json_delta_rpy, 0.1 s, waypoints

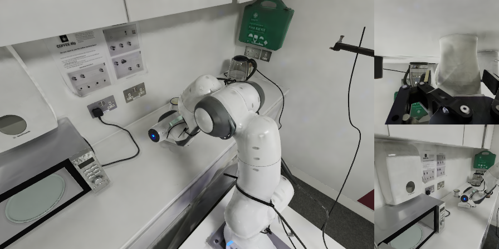R 613 -232 58, 35 -85 -40, 92 38 -1, 87. Camera -16 332 770, 54 -51 -67, -70 -72 -1

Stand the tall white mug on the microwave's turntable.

{"arm": {"position": {"x": -0.3, "y": 1.8, "z": 1.4}, "rotation": {"roll": 0.0, "pitch": -0.2, "yaw": 0.0}}}
